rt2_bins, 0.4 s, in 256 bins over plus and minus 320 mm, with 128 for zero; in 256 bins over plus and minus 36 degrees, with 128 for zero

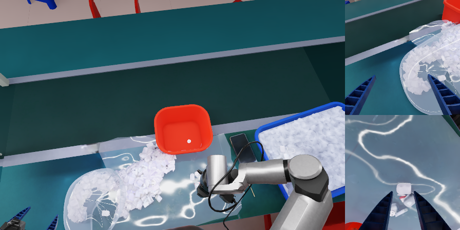R 275 -203 42, 0 -1 -100, -68 73 -1, 39. L 251 418 207, 76 -31 -57, -40 -92 -4, 102. Camera 142 -36 1115, 42 -7 -90, -16 -99 0

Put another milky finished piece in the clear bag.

0 128 128 123 128 128 128 156 128 128 128 128 128 128 0
